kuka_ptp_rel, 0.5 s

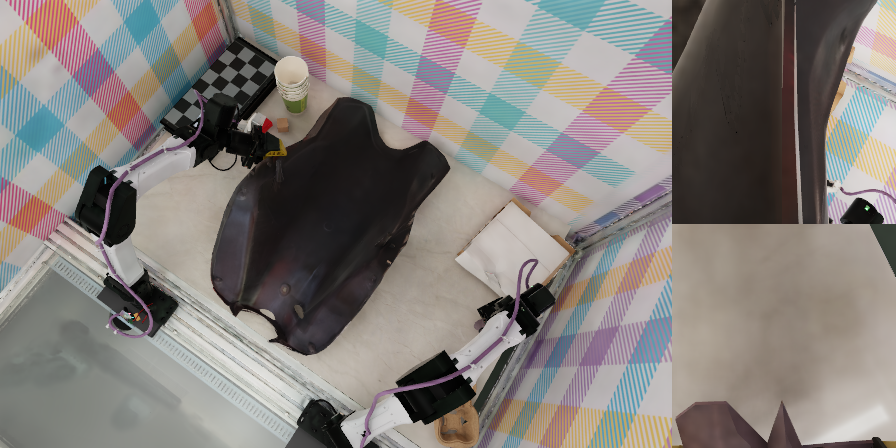R joints -22 129 105 -58 2 8, 430 -486 49, 10 -9 -99, -50 -86 3, 49. L joints 0 108 76 -12 51 -74, 472 177 173, 45 -77 -45, 52 -18 83, 9. Camera 110 -223 1293, 24 16 -96, 55 -83 0

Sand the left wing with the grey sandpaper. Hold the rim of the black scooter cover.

R: PTP_REL {A1 11.43, A2 -29.54, A3 -26.87, A4 3.05, A5 7.66, A6 15.53}
R: GRIP(6.8)
L: GRIP(0.0)
